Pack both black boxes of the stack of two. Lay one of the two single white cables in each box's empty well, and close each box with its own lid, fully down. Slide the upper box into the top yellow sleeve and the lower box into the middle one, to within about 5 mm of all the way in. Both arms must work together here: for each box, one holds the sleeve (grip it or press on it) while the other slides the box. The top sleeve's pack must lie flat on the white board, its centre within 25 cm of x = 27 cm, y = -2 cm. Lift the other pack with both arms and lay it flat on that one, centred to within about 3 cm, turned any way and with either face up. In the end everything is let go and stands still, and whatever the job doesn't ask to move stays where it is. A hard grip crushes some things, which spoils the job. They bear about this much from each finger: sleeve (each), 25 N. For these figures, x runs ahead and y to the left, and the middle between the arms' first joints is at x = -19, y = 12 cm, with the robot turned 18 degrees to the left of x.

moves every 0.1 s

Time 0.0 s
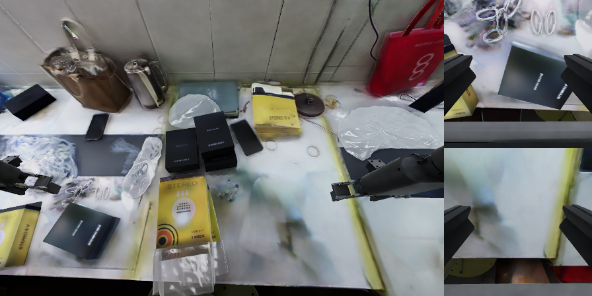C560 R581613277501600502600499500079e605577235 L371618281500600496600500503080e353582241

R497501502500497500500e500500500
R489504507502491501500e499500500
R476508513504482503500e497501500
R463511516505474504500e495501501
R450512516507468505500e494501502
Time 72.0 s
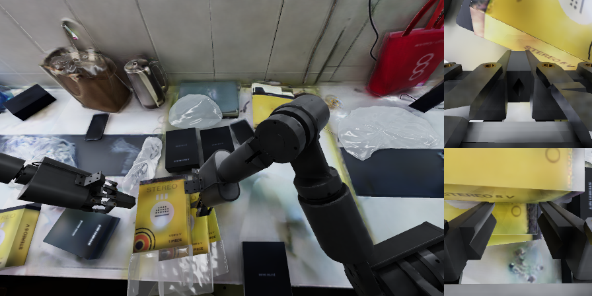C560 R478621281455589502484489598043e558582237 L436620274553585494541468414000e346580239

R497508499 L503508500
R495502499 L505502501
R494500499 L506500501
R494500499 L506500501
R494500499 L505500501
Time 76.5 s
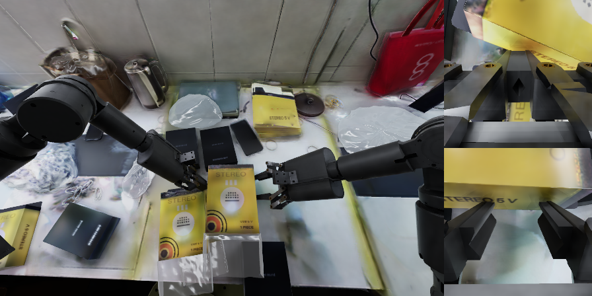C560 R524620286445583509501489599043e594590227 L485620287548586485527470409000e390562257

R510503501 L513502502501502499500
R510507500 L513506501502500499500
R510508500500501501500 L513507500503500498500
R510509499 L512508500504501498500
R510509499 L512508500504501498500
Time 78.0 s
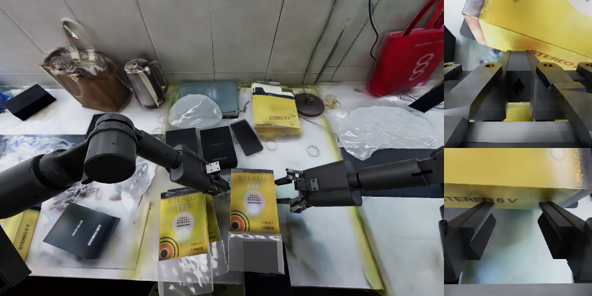C560 R540632286445583511505490599043e605592217 L502631289553585498522484404000e398568253

R510509499 L513507500503501498500e509510492
R510509499 L512508500503501498500e510510491
R507506500 L510506500
R505507500 L508507499503500499500
R506510499 L508509499506500500500
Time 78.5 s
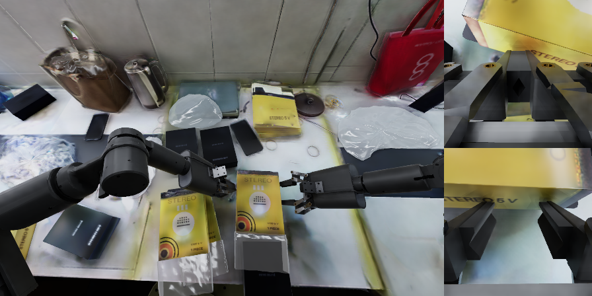C560 R544636286445583512506490599043e608593214 L506636289555584503521490403000e400573249

R506512498 L509511498506500500500
R506512498 L509511499506500499500
R506510499 L508510499505500499500e506516486
R505510499 L508510498505500499500e508517484
R506511499 L509511498505500499500
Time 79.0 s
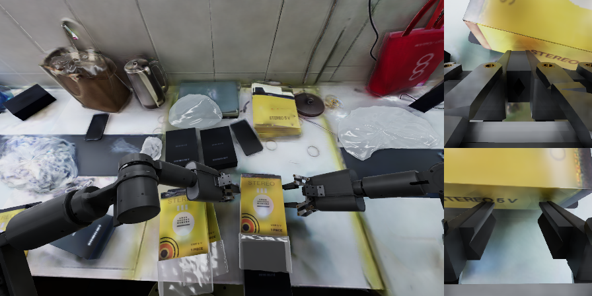C560 R548643285445583512506490599043e609594211 L510642289555583511520500402000e402579243

R506512498 L509512498506500500500
R506512499 L509511498506500500500
R506511499 L508510498505500499500
R503508498 L505508498e508511486
R499507497 L502507497501500501500e510509487
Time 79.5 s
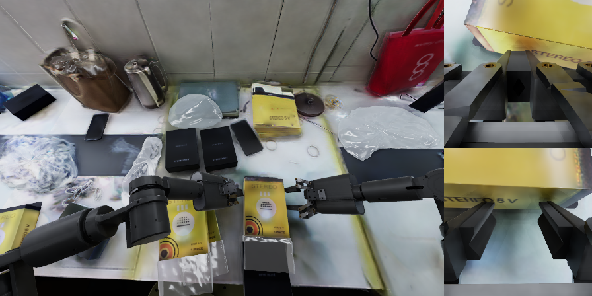C560 R551648284445583512506490599043e610595208 L513647288555581518520508402000e404584238

R498506498 L502506496
R499506498 L501506497500500501500
R499507498 L501506497500499501500
R499507497 L502506497500499501500
R505504498 L495503498
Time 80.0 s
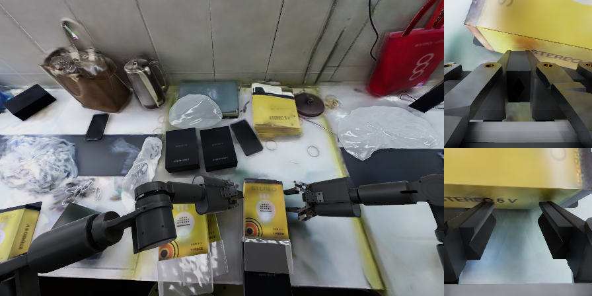C560 R551651283445582512506490599043e610596206 L513650287554582519521509403000e406586236

R511500499 L489501499e495507494
R511500499 L489501500e496507494
R506494500 L495496500
R501488500 L499490500
R500486500 L500488500
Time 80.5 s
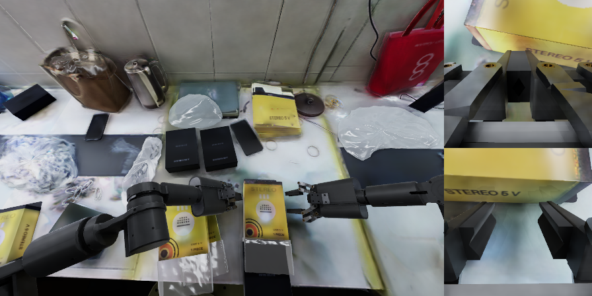C560 R553649282444582511505490599043e611595206 L512647285555582518520508402000e404588234

R500485500 L499489500
R500485500 L500488500
R500486501 L500488500
R500486500 L500488500
R500489500 L500491500
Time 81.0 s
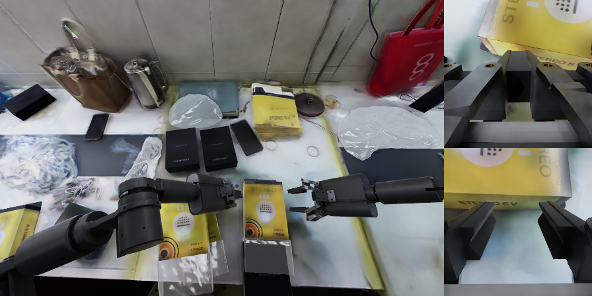C560 R553642282444582511505490599043e613593207 L511642286554582518520508402000e404586236

R500489500 L500490501500500500540
R500487500 L500487500500500500540
R500485501 L500486500500500500540
R501489501 L500490500500500500534
R501495500 L500495500500500500520
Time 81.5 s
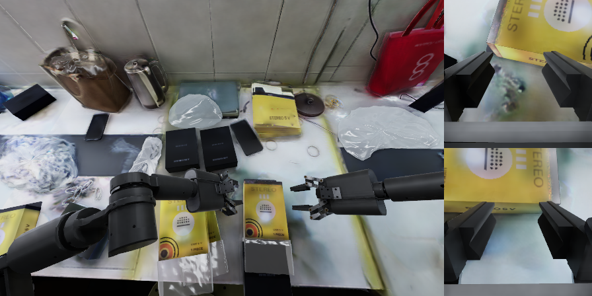C560 R553636282444582511505490599043e614592209 L510637286554582518520508402054e405585237

L500499500500500500511
hold
hold
hold
L505501499500500499500e501500500
L519503494500500494500e500504496
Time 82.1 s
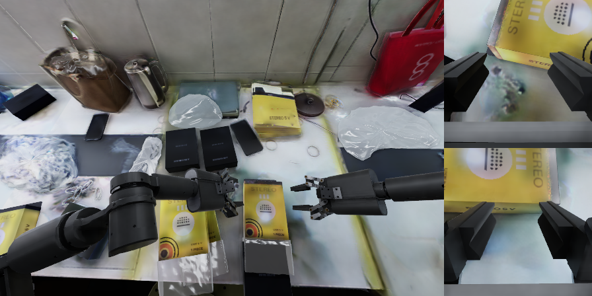C560 R554636282444582511505490599043e614592209 L513636286556581519521508403060e405585237

L533505489499501488500e499509492
L540506484499501485500e498511489
L540504482499501485500e498511488
L533502483499501487500e499510489
L520501488500500491500e499507493
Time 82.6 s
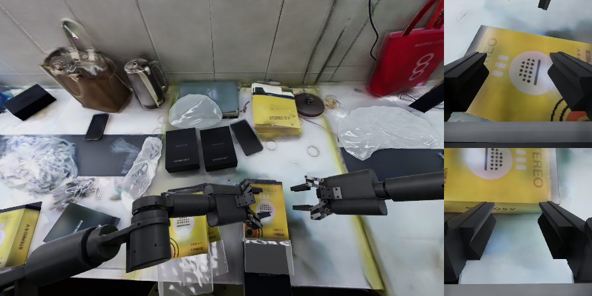C560 R554636282444582511505490599043e614592209 L532636278574565516520501402060e405589233

L507500495500500497500e499503497
hold
hold
hold
hold
L499506501500499500500
